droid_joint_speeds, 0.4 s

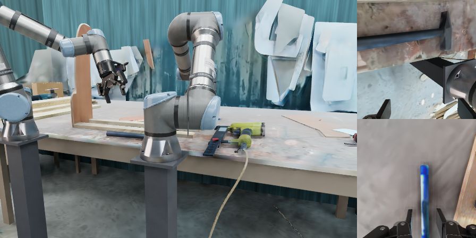R joints -79 -131 -81 -58 90 241, 722 -347 19, 0 0 -100, 76 65 0, 36. L joints -132 -76 -130 -54 65 -40, 125 -89 189, -16 -42 -89, -5 -90 43, 88. Camera -825 -745 328, 91 35 -20, 36 -93 0

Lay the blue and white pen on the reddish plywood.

[0.00, -0.01, 0.02, -0.02, 0.00, -0.01, 1.00, 0.00, 0.00, 0.00, 0.00, 0.00, 0.00, 0.00]
